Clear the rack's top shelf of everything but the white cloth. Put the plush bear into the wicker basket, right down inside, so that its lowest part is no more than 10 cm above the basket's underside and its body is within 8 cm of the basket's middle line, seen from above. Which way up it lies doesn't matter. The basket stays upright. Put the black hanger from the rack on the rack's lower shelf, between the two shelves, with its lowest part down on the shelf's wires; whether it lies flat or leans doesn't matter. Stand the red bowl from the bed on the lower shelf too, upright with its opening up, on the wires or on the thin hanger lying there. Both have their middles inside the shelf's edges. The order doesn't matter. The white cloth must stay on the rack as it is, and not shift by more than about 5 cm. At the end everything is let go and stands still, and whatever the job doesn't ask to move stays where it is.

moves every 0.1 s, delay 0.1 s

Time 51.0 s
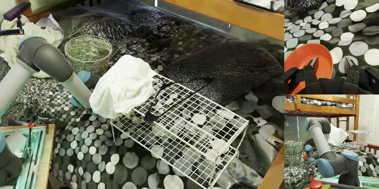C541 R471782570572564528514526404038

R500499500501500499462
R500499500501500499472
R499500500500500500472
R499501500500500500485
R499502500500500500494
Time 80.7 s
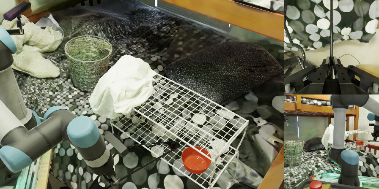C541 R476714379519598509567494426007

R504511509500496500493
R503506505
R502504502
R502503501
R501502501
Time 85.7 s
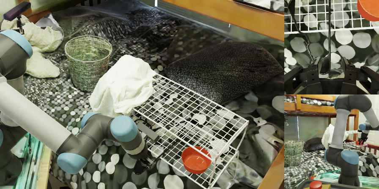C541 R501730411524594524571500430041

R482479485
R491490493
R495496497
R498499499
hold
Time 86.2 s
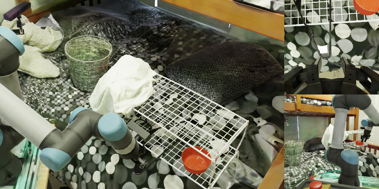C541 R495723406524594524571500430041

hold
hold
hold
hold
hold
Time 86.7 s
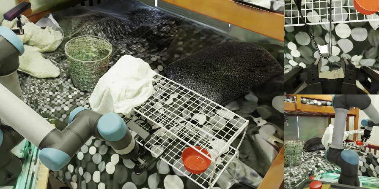C541 R495723406524594524571500430041

hold
hold
hold
hold
hold
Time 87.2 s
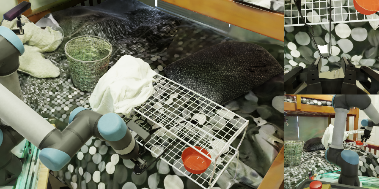C541 R495723406524594524571500430041

hold
hold
hold
hold
hold
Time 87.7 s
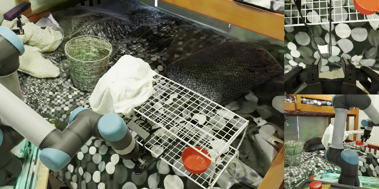C541 R495723406524594524571500430041

done
